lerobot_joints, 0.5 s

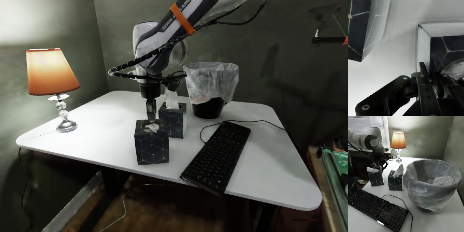R joints 7 35 -6 -98 5 134 -34, 671 25 112, -1 0 -100, -54 84 0, 11. Camera 310 503 431, 44 -79 -44, -88 -48 -1
{"j1.pos": 7.4, "j2.pos": 34.9, "j3.pos": -6.1, "j4.pos": -98.3, "j5.pos": 4.5, "j6.pos": 133.7, "j7.pos": -34.0, "grip.pos": 12}

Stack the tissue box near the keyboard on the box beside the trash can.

{"j1.pos": 6.8, "j2.pos": 34.6, "j3.pos": -5.5, "j4.pos": -98.3, "j5.pos": 4.4, "j6.pos": 133.6, "j7.pos": -34.0, "grip.pos": 0}
